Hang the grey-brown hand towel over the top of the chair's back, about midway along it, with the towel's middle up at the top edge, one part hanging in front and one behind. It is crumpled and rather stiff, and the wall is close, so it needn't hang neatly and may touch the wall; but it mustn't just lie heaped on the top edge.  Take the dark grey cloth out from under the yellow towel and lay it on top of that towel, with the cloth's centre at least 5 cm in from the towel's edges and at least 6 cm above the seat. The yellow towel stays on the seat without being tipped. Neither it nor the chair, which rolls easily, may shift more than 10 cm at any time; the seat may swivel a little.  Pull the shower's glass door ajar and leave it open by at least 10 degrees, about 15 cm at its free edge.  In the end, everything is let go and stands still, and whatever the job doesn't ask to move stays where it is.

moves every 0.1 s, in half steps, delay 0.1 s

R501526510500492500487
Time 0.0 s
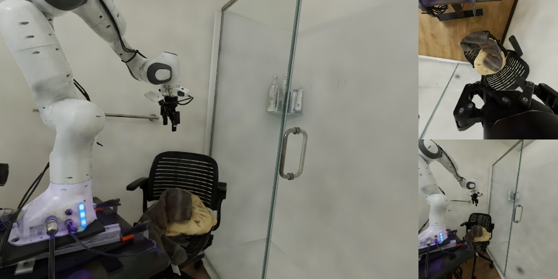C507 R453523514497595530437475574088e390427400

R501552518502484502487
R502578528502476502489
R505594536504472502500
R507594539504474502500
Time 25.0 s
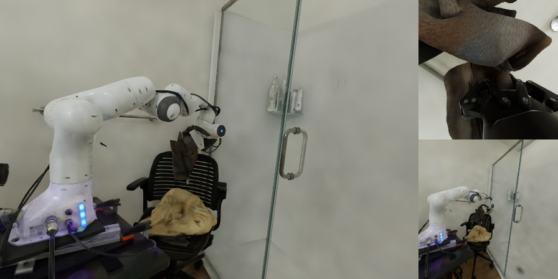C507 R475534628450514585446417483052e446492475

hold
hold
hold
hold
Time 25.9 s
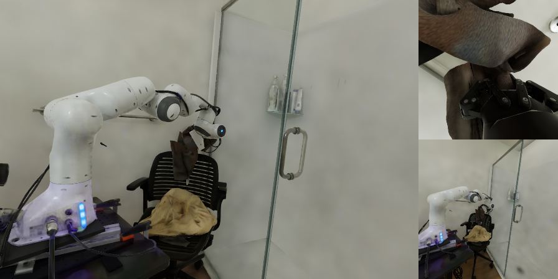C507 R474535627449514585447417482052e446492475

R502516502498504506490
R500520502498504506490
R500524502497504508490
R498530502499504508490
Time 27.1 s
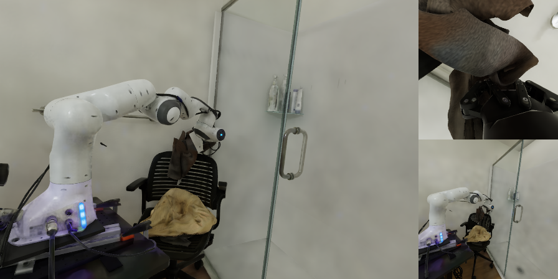C507 R474538628450512586453413484050e446495476

R494554502498506504490
R496552502496508504490
R496550504498508504490
R496550504498508504490
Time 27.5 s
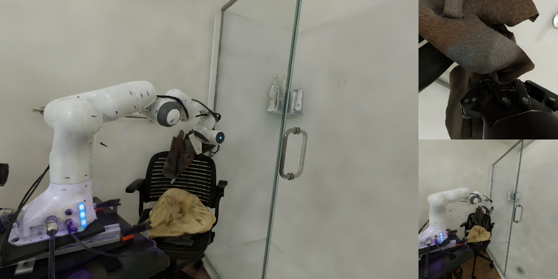C507 R474541628450511586455412485049e446497476

R498550504498510504490
R500550504498510502490
R500544504498508500490
R498538504498508498490
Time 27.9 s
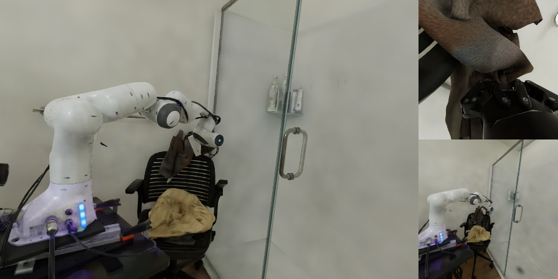C507 R474544628451509587458410486048e446498476

R498534504498506498490
R498530504498506496490
R500530504498506496490
R500530504498506496490
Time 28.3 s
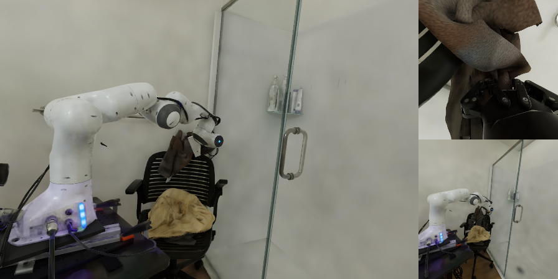C507 R473545628451509587459410486047e446499476

R500530504498506496490
R500530504498506496490
R500530504498506496530
R500530504498506496530
R500528504498506496530
R498522504498506496522
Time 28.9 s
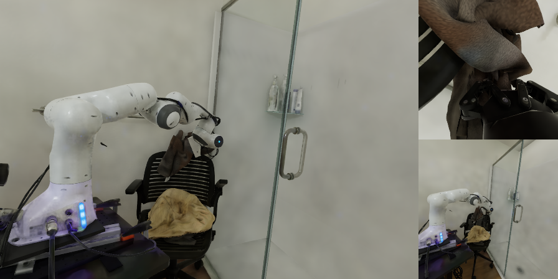C507 R474546628452510587459410487055e446499476

R496510504500504496513
R494502504502502498505
R494498500
R496498498
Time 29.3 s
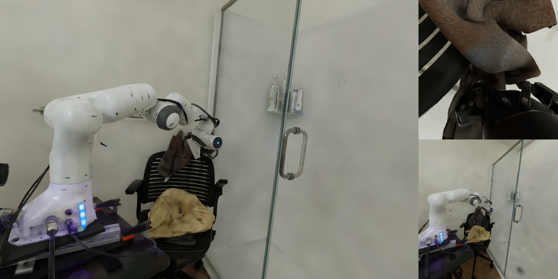C507 R474549629454511588457411488077e446500477

R496498498
R498498496
R498498496
R500498496
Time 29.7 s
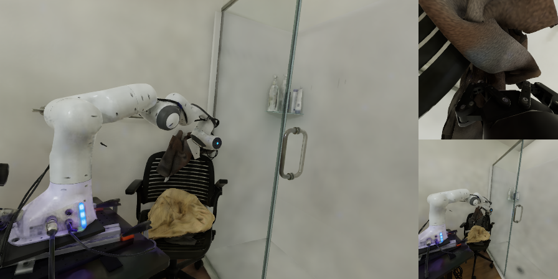C507 R473549629454510588457411488077e446500477

R500498496
R500498496
R500498496
hold
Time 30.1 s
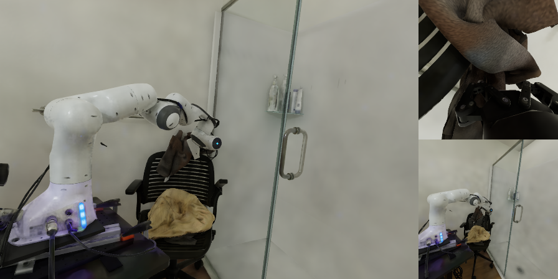C507 R473549629454510588457411488077e446500477

hold
R512490479
R523482460
R535470436
